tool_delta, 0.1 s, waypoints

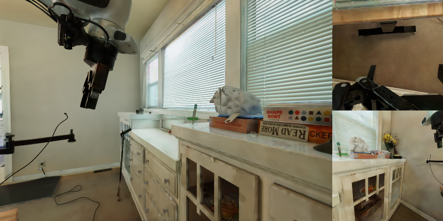R -200 4 408, -22 96 -14, -57 -2 82, 88. Camera 114, 0 3 100, 100 1 0

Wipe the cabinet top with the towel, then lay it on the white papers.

R463494469501488499500
